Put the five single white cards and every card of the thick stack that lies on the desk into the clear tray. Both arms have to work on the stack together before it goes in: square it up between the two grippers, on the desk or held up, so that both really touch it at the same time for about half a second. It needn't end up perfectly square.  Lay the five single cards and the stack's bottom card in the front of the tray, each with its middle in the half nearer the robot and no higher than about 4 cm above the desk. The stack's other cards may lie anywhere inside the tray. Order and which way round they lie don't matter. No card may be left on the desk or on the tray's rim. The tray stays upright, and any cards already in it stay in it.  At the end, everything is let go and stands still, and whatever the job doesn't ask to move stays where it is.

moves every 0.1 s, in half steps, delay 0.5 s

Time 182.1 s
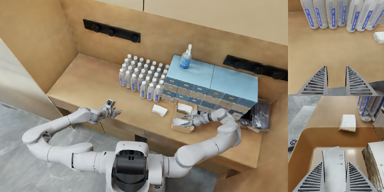C557 R586831403437575519528500596062e617720322 L457811419529579554589499454035e369712329

R502424502 L571526512491506490500
R498424508498504492500 L573520516493506490500
R493424510493508484500 L571512524494506492500
R472430530493512478460 L571512524494506492500
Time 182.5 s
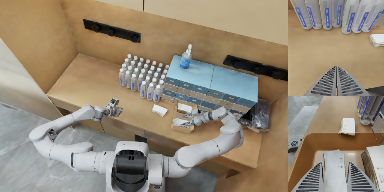C557 R585825403436575519528500596067e618716320 L466813423533579551588494453000e372719335

R457440545493514474460 L571510524495504490500
R446466543490512473478 L571510524495504490500
R444488539488510473500e485454561 L571512524493506490500
R442512533486510473500e477462581 L571512524494506492500
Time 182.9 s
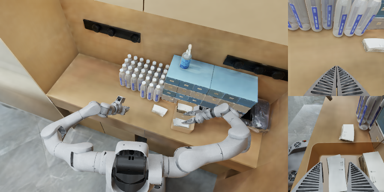C557 R585813402440578517529502596067e620709314 L479817426539580546586486450000e379729342

R447540517482512473500 L570510524494506492500
R454558509482510471500 L571510524493506490500
R461562510482508471500 L570512524495504490500e554522529
R466570508482510471500 L567518522496504492500e556522527
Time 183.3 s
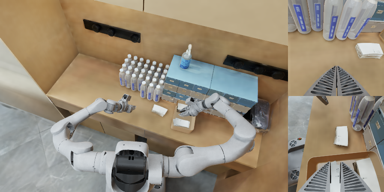C557 R576803411455588517538501592025e619699316 L493820431545579541583479449000e387735350

R476568507484510473500 L561526517494506492500
R486550497489506483500 L541518510496504494500
R492542498491504486500e462526542 L529512514496502494500
R492536504493506486500 L527518514498502494500
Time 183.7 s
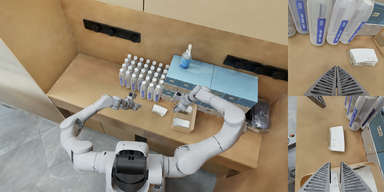C557 R565808418472595513547502588025e612693334 L506823436551578536580472447000e396738357

R492538498493506486500 L525516517498502496500
R496532496493504488500 L521512513
R496524498493504490500 L517508513500500498500
R500518500496502492500 L513506509500500496500
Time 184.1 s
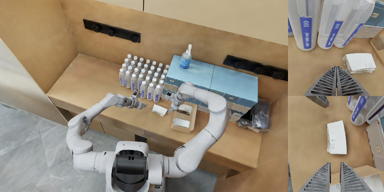C557 R560818420487599507552501586025e601694350 L515828439556577532577467446000e405740362

R502516498496502492500 L510504507
R504514496498502494500 L506504508
R502514496498502494500 L508504508500502498500
R504512496498502494500 L508504508
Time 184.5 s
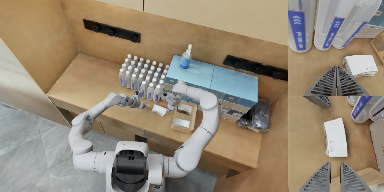C557 R558824421494600503555501584025e594698356 L519831441558576530576464446000e410740364

R502512498498502496500 L507502510
R504510498498502496500 L506502506
R504506496 L504500506
R504502496 L502498504
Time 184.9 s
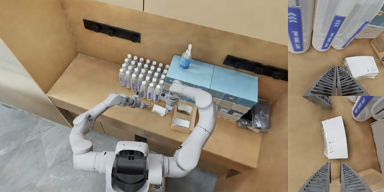C557 R557827422498600502556500583025e590700359 L521833441559575529575463446000e411741365

R504500496 L500498504
R504500496 L500498504
R502500496 L500498504
hold
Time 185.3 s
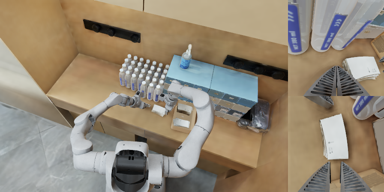C557 R557829422500600501557499582025e588701361 L522834442559575529575462445000e413740365

hold
hold
hold
R502508498
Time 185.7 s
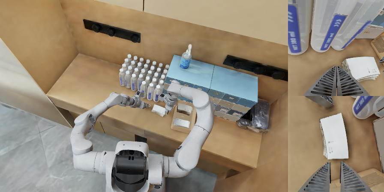C557 R558829421501600501557499582025e588701361 L522834442559575529574462445000e413740365

R502516496500502500500
R502512496
R500512500
R500512502
R500514502
R498512504
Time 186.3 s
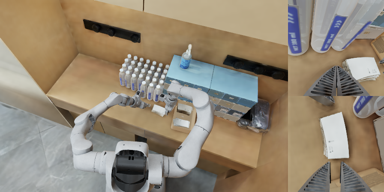C557 R558830421501600500557499582025e588702361 L522834443560575529574462445000e413740365

R498510506
R498510506
R498510506
R498506506
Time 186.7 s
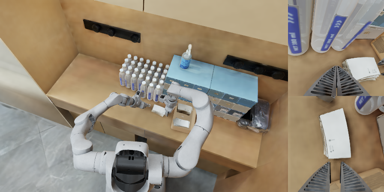C557 R558833420501600500558499582025e588704361 L522834443560575529574462445000e413740365

R500502506
R500500508
R500500508
R500500506
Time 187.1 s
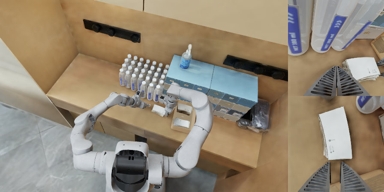C557 R558835420501600500558500582025e588705361 L522834443560575529574462445000e413740365

R500500506
R500500504
hold
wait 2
R500504502
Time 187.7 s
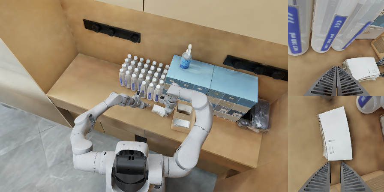C557 R558835420501600500558500582025e588705361 L522834443560575529574462445000e413740365

R500508500
R500506500
hold
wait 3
R496498502 L500500498
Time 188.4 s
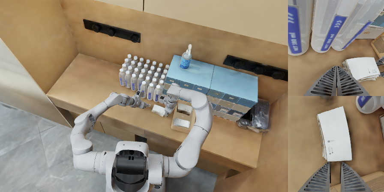C557 R558836420501600500558499582026e587706361 L522834443560575529574462445000e413740365

R494496504 L500500496
R490494505 L498500496
R490494503 L496500494
R494494500 L498500496
R498496496
R498498496
R498498496
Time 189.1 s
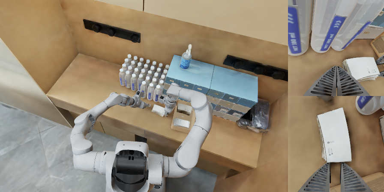C557 R557836421501600501557499582026e587706361 L522834442560575529574462445000e413740365

R500498496
R500498496
hold
hold
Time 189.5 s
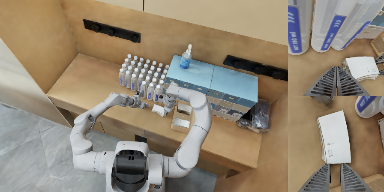C557 R557835422501600501557499582026e586706362 L522834442560575529574462445000e412740365

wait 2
R490498505
R480500509
R484502505
R488506501
R486504503
R484504503
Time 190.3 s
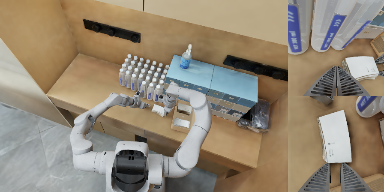C557 R556835422501600500558499582026e586706362 L522834442560575529574462445000e412741365

R490504499
R494504498
R492504500
R490504503
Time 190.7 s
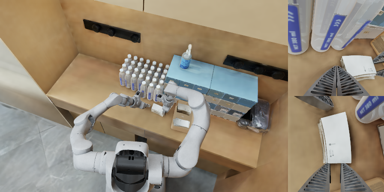C557 R553834424501600501558499582026e584706363 L522834442560575529574462445000e412741365

R488504501
R490504501
R494504498
R498504496
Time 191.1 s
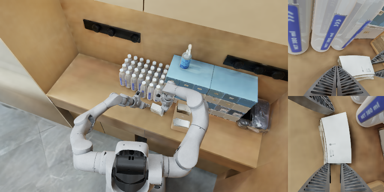C557 R551834424501600501558499582026e582707364 L522834442560575529574462445000e412741365

R498504496
R498504496
R500504498
hold
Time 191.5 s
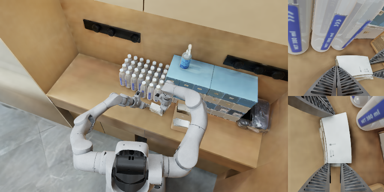C557 R549834425501600501558499582026e580707365 L522834442559575529575462445000e412741365

hold
hold
R498500500 L502500498
L504500498
hold
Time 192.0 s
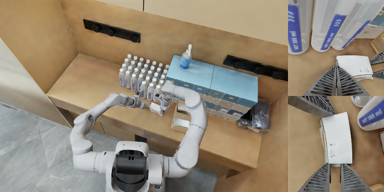C557 R549835425501600500558499582026e580708365 L522834442559575529575462445000e412741365

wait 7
R504500498 L492496498
R508500496 L484492501
R508496496 L468486496
R508494498 L456482495
R508496500 L464492496
R508496500500500500540 L468494494
R508498500500500500540 L471490490
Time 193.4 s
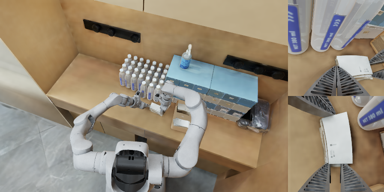C557 R549835425501600500558499582026e580708365 L521833442560575529574462445000e411741365

R506498502500500498529 L469490492
R506498502500500498510 L471494492
R506498502 L480496495
R508498500 L482498497
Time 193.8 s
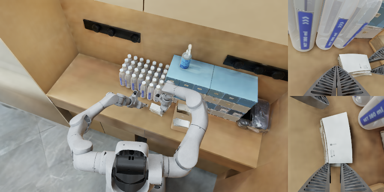C557 R549835424500600500558500582034e581707364 L516830440560575529574461445000e406739363

R506498502 L484498499
R504498500 L482498499
L484498497
L484498497
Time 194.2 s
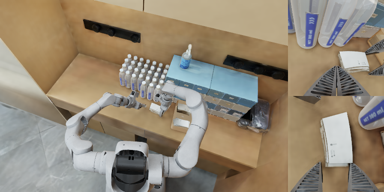C557 R549834424500600500558500582071e581707364 L513828438560575529574462445000e402739361

L484498499
L486500501
L490500503
L492502502
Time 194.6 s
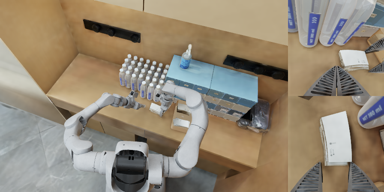C557 R550834424501600500558500582071e581707364 L511827437560575529574462445000e400738360

L494502502
L494502502
L494500504
L494500504
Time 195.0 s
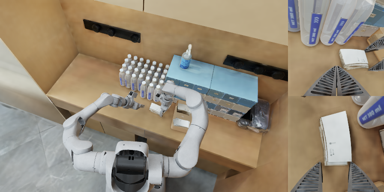C557 R550834424501600500558500582071e581707364 L509826436560575529574462445000e399738359

L496500502
hold
hold
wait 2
R498504502
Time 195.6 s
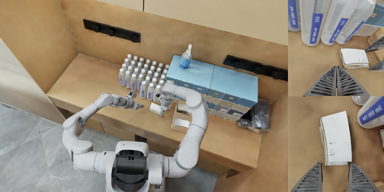C557 R550834424501600500558500582071e581707364 L509826436560575529574462445000e398738359

R498510502
R496514502
R494514500
R494508502
R494504502
R494502502
R492502502
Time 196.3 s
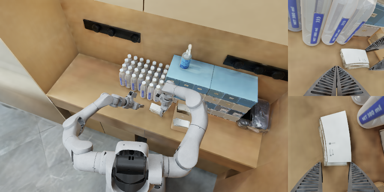C557 R550835424501600500558499582071e581707365 L508826436560575529574462445000e398738359

R492502502
R494502500
R496500500
hold
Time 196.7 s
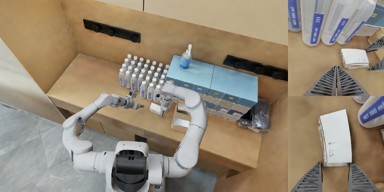C557 R550836424502600500558499582071e580708365 L509826436560575529574462445000e398738359

hold
R498500500500500502481
R498500500500500502481
R500500498500500500491
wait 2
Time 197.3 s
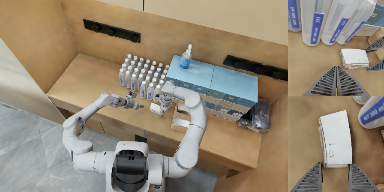C557 R550836424501600500558499582071e580708365 L509826436560575529574462445000e398738359

hold
R500500500500500500506
hold
hold
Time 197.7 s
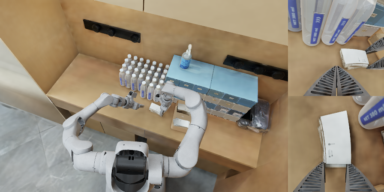C557 R550836424501600500558500582056e581708365 L508826436560575529574462445000e398738359

hold
R502498500502500504500
R502496500506500508500
R500494500511500515490
R500490502513500519490
R502486504515502521490
R506486504515502519490
R506484502513500517504
R506482504511500515500
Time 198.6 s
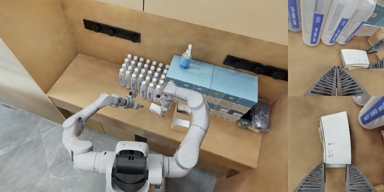C557 R550836424497600502557500582056e585708362 L508826436560575529574462445000e398738359

R504480504509500514490
R502480502507500510490
R500482502506500506490
R500482502504500504504e515502483
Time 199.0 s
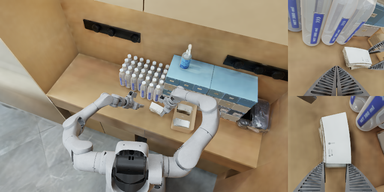C557 R549834424484598511558500582056e597706354 L508826436560575529574462445000e398738359

R502490502
R502496498500500502490
R502502494
hold
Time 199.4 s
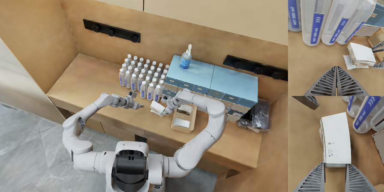C557 R550830424477596516558500582055e603705348 L508826436560575529574462445000e398738359

R500502500500500500504
hold
R504496498500500500490
R508490498
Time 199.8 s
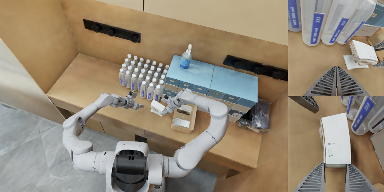C557 R550828424475595518558500582055e605706346 L508826436560575529574462445000e398738359

R516478493500498500490
R523472491500496498504
R529462490500494498500
R531454488500494500490
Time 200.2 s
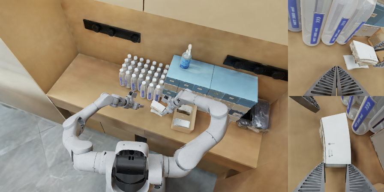C557 R550829424475595517558500582055e605705346 L508826436560575529574462445000e398738359

R537446488502494500490
R541442486502494500490
R541440486502494500504
R541440488502494500500e524490457
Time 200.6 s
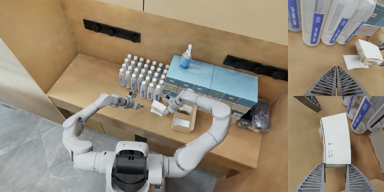C557 R553825422475595517555500583055e607703343 L508826436560575529574462445000e398738359

R547444485502494500490e523498455
R551452481500494502490
R557464477500494502490
R557468481502492502504
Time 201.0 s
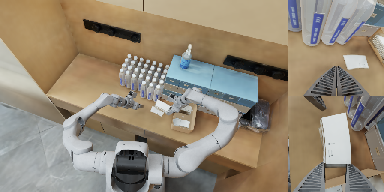C557 R560815419474595515551500586055e611699337 L508826436560575529574462445000e398738359

R559478479502494502500
R561486478502494502490
R561492478502494502490
R561492478502494502490
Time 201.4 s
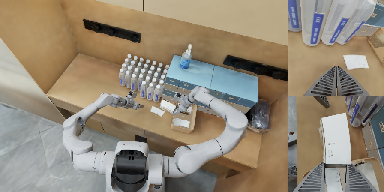C557 R569806414474596513546500589055e616698328 L508826436560575529574462445000e398738359

R561494478502492500504
R563494476502492500500
R559504477502494502490
R557514479502494502490
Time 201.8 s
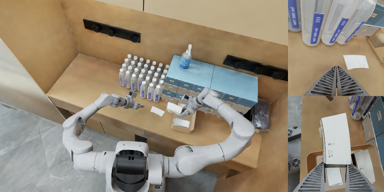C557 R582804408473596512541501591055e619700319 L508826436560575529574462445000e398738359

R541538484502492502490e502500492
R527554488500492502504e500494508
R514556503502494500500
R504566502500494500490
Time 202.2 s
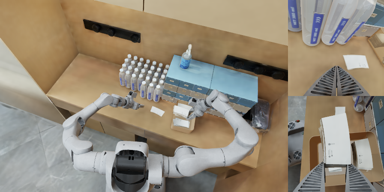C557 R594804402473596510536500593055e620703312 L508826436560575529574462445000e398738359

R498546494
R498538496498498498504
R496538502500500494500
R496536502498500494490
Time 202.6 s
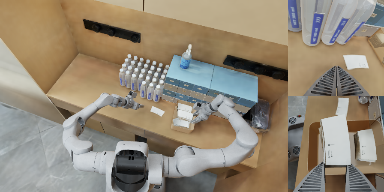C557 R602812400472595510531500595055e620705310 L508826436560575529574462445000e398738359

R496530500496502492490
R498526502497502490504
R496522500497500490500
R496514500498500494490
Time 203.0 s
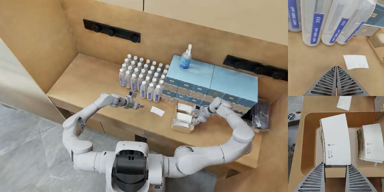C557 R603821399473596509529500596055e620705314 L508826436560575529574462445000e398738359

R498512500498500496490
R496512502498500496504
R496512502
R496512502500502498490
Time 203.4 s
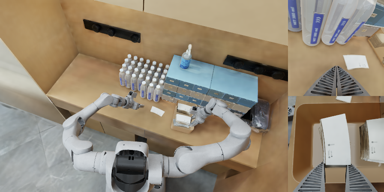C557 R602827399479598507530499596055e619705317 L508826436560575529574462445000e398738359

R498512502500502496490
R496510500500500496504
R496504502
R498502502500502500490
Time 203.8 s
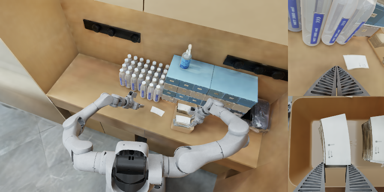C557 R602830399483598505529500596055e619704320 L508826436560575529574462445000e398738359

hold
R498498502500502502504
R498498504
R498498504500500500490
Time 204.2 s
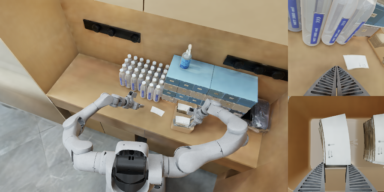C557 R602832399485599505529500596055e618704321 L508826436560575529574462445000e398738359

hold
R498500500500500500504
hold
R500500500500500500490
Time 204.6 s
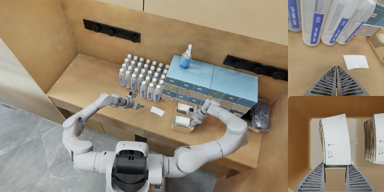C557 R602832399485599505530500596055e618704321 L508826436560575529574462445000e398738359

R500500500500500500514
R500500500500500500513
R500500500500500500510
hold
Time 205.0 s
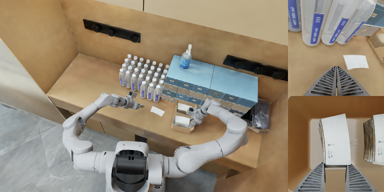C557 R602832399485599505529500596055e618704322 L508826436560575529574462445000e398738359

hold
hold
R500488500
R500476500
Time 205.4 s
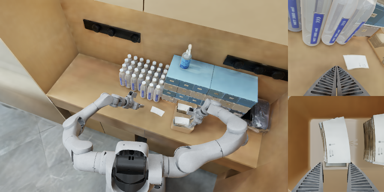C557 R602832399485599505529500596066e618704322 L508826436560575529574462445000e398738359

R502458500
R504446498
R504434502
R504428504
R498426506502502504500
